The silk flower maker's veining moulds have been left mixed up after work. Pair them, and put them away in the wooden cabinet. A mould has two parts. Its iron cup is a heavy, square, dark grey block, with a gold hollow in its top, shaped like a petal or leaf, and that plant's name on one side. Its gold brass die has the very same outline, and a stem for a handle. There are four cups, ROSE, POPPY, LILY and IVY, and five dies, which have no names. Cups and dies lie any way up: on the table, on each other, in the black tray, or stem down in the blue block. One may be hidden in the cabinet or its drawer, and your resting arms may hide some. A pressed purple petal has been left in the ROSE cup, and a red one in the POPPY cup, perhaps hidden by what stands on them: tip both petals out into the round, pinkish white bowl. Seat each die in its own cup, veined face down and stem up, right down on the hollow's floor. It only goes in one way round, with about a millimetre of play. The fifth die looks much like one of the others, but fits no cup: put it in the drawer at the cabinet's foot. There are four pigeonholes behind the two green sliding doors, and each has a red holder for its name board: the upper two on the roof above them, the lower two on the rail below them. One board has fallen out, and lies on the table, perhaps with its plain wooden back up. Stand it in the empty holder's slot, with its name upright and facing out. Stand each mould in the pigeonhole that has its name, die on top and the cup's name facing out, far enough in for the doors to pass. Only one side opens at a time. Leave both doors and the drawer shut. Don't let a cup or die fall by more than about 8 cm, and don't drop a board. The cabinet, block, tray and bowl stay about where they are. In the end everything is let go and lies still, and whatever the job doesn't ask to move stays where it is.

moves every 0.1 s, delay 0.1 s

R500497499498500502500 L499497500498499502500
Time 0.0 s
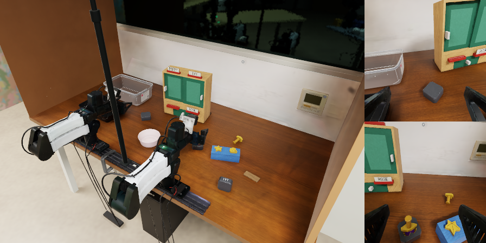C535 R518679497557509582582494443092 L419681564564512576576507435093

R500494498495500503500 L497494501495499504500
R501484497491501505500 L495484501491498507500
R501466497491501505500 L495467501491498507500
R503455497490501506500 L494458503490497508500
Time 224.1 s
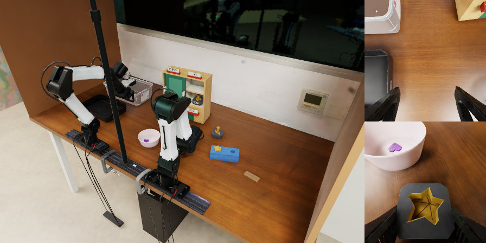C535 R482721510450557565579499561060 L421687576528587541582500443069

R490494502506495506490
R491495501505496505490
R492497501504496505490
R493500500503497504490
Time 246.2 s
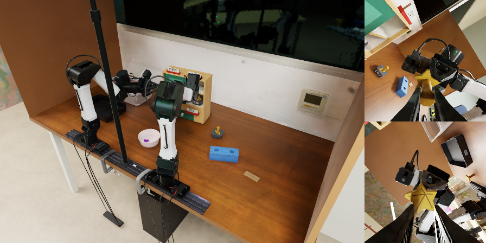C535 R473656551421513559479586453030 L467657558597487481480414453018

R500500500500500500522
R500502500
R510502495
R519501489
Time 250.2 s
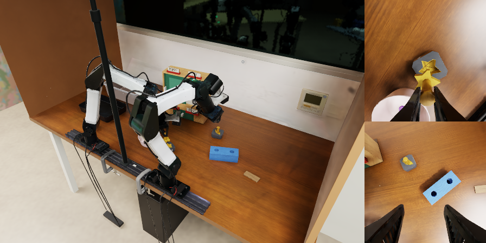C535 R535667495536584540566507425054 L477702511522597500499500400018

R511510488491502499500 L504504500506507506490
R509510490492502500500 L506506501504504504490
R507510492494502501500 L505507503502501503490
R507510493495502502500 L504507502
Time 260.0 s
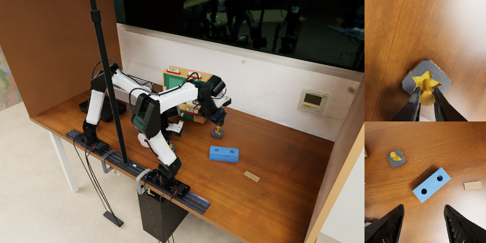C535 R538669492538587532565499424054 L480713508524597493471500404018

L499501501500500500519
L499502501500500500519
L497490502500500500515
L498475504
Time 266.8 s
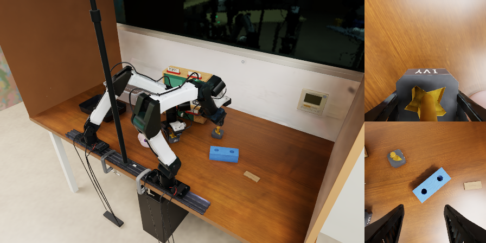C535 R538669492538587532565499424054 L486716524504598479412494453060

L526474534498503490490
L523477535498504489490
L520480534498504490490
L521482533498505490490
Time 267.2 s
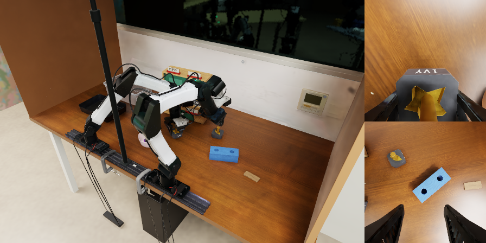C535 R538669492538587532565499424054 L490718535505598479411495454060

L519481529498504490490
L517483523498503490490
L516483515498503490490
L516484511498502490490
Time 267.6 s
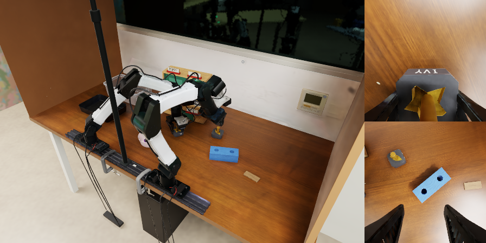C535 R538669492538587532565499424054 L490722542504598479411494455060

L517485510498502490490
L515487511498501491490
L514490510498501492490
L513492510499500493490
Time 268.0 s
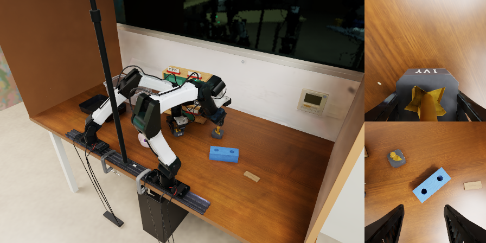C535 R538669492538587532565499424054 L491722543506597477410495457060

L512495509499500493490
L511498509500500494490
L508498508499500495490
L505497507499499497490
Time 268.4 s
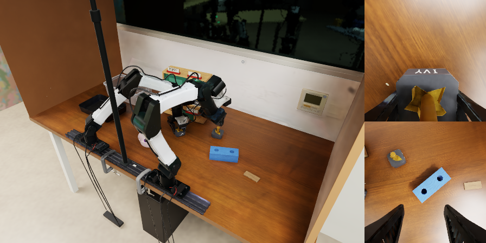C535 R538669492538587532565499424054 L493723544509597477409499458060

L504497507
L504497507
L504497507
L504497507
L504497507
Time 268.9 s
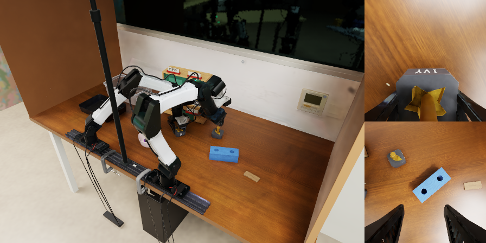C535 R538669492538587532565499424054 L494723544510596476409499458060

L503497506
L503497505
L502497504
L502497502
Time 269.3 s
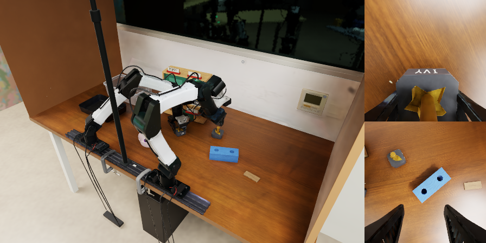C535 R538669492538587532565499424054 L494723545511596476410500457060

L501497501
L501497500
L501498500
L501497500
L501497500
L501498500
L501498500
L501498500
L501498500
L501498500
R500505506502497500500 L501498500500500500522
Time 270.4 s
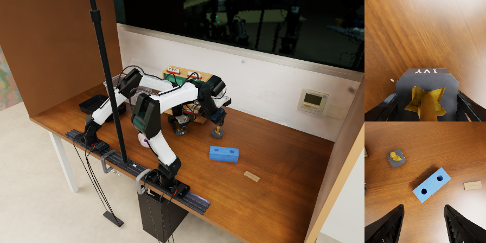C535 R538669492538587532565499424054 L494723545511596476410500457060

R499510511504494500500 L501498499500500500522
R498521521506489501508 L501498499500500500519
R494533527506485503508 L496503496
R492531522504486504500 L496504496
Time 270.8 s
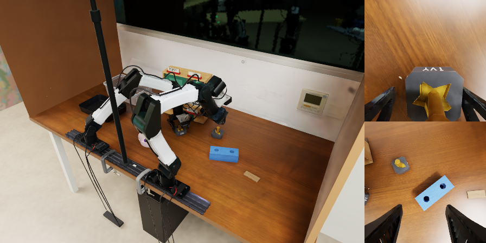C535 R540670497540583540569502427060 L496721546514596477410502457081

R488533523505485504506 L495495499
R488534528507483503506 L494486501
R486534526506483503500 L495481502
R483538526505482504507 L494471506
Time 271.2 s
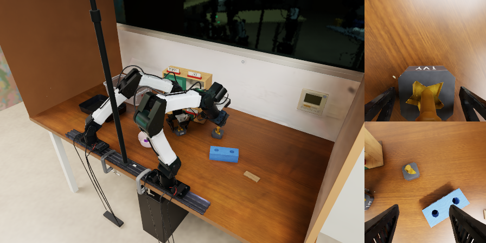C535 R541678506535578551577507437068 L494721546510596476410499457081

R481537528507481503507 L488464506
R481534523505483503500 L489462505501500496500
R478534520504483504506 L481459505501501496500
R478532520506483502506 L470464502
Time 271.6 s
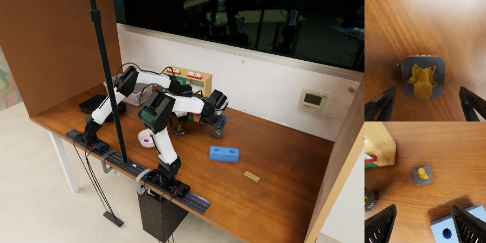C535 R539686514526574562586511451076 L491713548512596476410500457081

R477533520506483502500 L465469501
R473534516505482503506 L462474502
R472532515506482502506 L459477502
R471531515506482502500 L455480502
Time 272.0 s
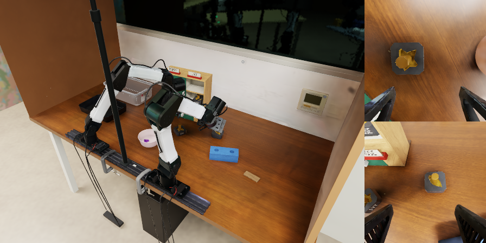C535 R536694522518567572593513465084 L481704549512596476410500457081

R475525508503487503500 L470485501
R475524506503487503506 L470491500
R476521507505487501506 L464497498501501500500
R472526508505485501500 L455499499
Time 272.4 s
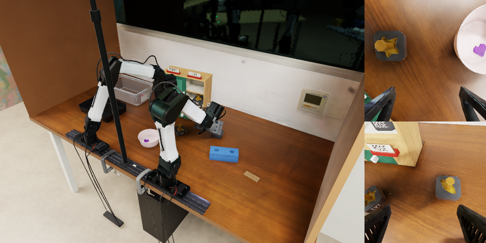C535 R532699527510561579596514477090 L469701550511596475410499457081

R475523502502488503500 L469495501
R475521500502489503500 L470501501
R477517502503489501500 L467509500
R474520502503488501500 L458514499
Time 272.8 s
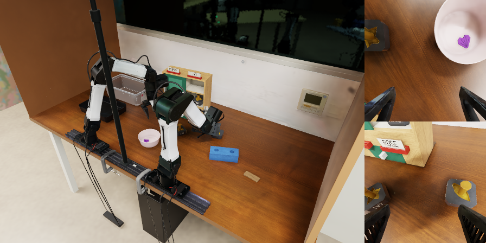C535 R528703530502556583598513488091 L459701551512596475410500456081

R472522501504487501500 L461519499
R471522501504486501500 L465524499
R474519498502489502500 L475519498
R473517498503488502500 L484518498
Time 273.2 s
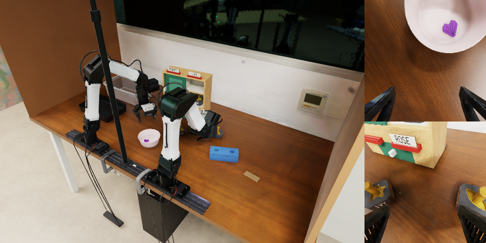C535 R523707532495551586599512499091 L447709551512596475410500456081

R473516498504488501500 L492517500
R470519497504486501500 L493513500
R468520496504486501500 L492508499
R467518496505485501500 L493506499
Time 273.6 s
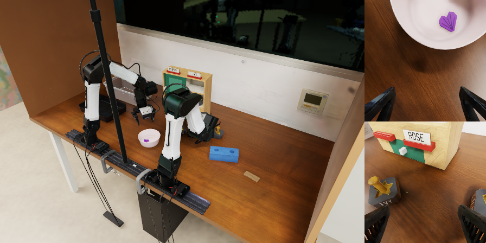C535 R519710534488546588599509509091 L446713551514596476410502457081

R465517495506485501500 L494505498
R465516494506485501500 L494506498
R465516492505485501500 L493506498
R472513491502488502500 L494504499
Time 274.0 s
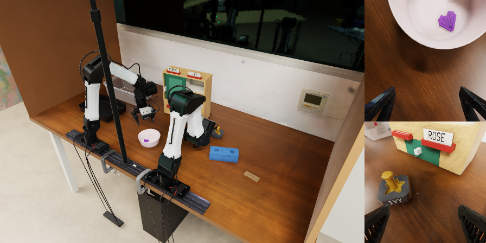C535 R512713535478538590597505522091 L445713551513596476410502457081

R474511491502489501500 L496502500
R476508493503490500500 L498501501
R477509492502490501500
R478509491501491502500
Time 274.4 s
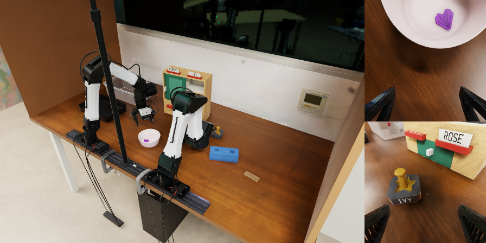C535 R507715535470534589595502532091 L444714551512596476410500457081

R480507492502491501500
R479507492503491501500
R479508493503491501500
R479508493502491501500
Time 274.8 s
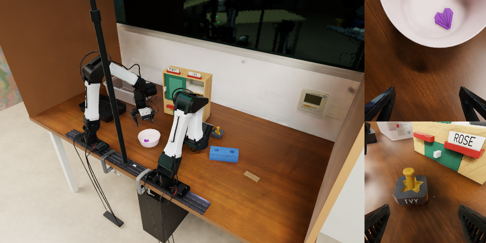C535 R505715536465531589593499537091 L444714551512596476410500457081

R482507493500493502500
R486505493500495501500
R489504494500496501500
R490505493499497501500
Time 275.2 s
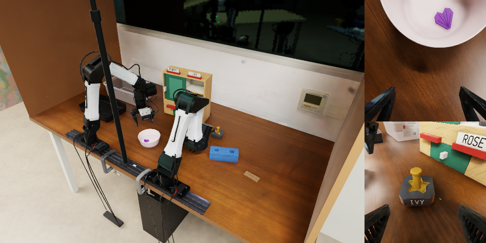C535 R503716536462529588591498540091 L444714551512596476410500457081

R490505493499497502500
R490505494499497502500
R491504494499497502500
R494503496
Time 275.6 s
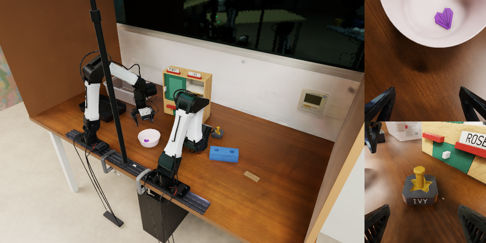C535 R501717535460529587591499542091 L444714551512596476410500457081

R497501498
R499501499
hold
hold
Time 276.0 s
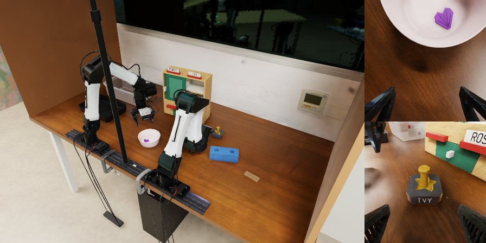C535 R500717534458529586590499544091 L444714551512596476410500457081

hold
R496503507
R493505514
R495504514
R501502517499504500500
R506500520501505499500
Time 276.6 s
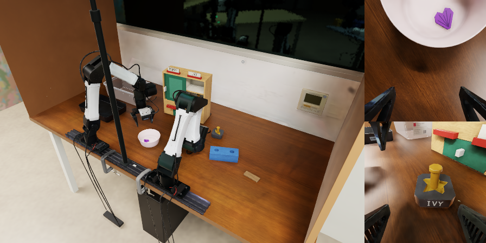C535 R495719536455529585588500547091 L444714551512596476410500457081

R505500521501504499500
R507500517500504500500
R507498516500504500500
R507498516501504500500
